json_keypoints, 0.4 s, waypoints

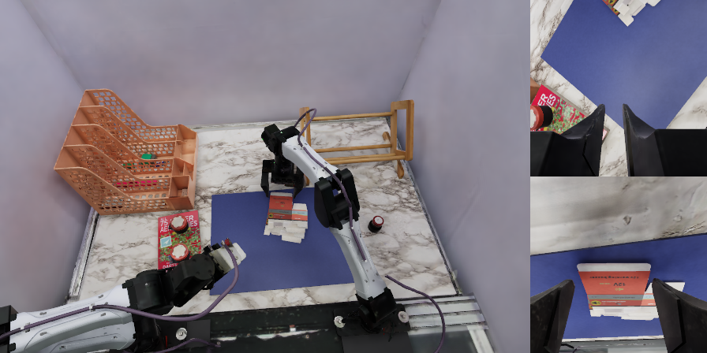R 417 -96 32, 2 1 -100, -14 -99 -2, 87. L 160 92 136, 65 -53 -55, -75 -57 -33, 20. Camera -127 -18 934, 56 -2 -83, -7 -100 -2
{"right": {"points": [414.9, -98.0, 152.1, 424.5, -43.1, 33.0, 409.6, -149.4, 31.2]}, "left": {"points": [82.4, 156.2, 201.7, 144.8, 80.6, 129.6, 174.8, 103.6, 142.6]}}

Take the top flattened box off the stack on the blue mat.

{"right": {"points": [416.1, -97.3, 123.8, 419.1, -44.9, 3.1, 404.1, -152.2, 4.8]}, "left": {"points": [82.4, 156.2, 201.7, 144.6, 80.5, 129.6, 174.9, 103.7, 142.7]}}
